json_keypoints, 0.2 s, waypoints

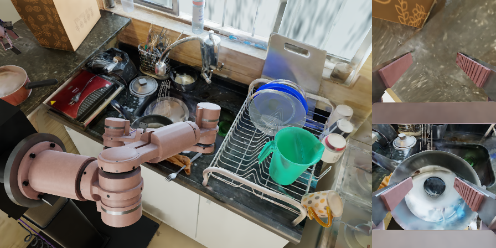R 362 -226 254, 70 15 -70, 21 -98 -1, 77. L 388 451 409, 31 1 -95, -63 -75 -21, 81. Camera -138 -661 1162, 53 29 -79, 48 -88 0
{"right": {"points": [278.3, -243.9, 338.1, 352.2, -178.2, 254.6, 372.3, -273.2, 254.1]}, "left": {"points": [351.6, 449.8, 523.3, 356.8, 413.1, 398.5, 420.1, 488.6, 419.6]}}

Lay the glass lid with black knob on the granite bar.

{"right": {"points": [290.0, -243.0, 305.8, 363.5, -177.5, 221.4, 383.2, -273.9, 221.0]}, "left": {"points": [351.6, 449.8, 523.6, 357.0, 413.1, 398.9, 420.3, 488.6, 420.1]}}
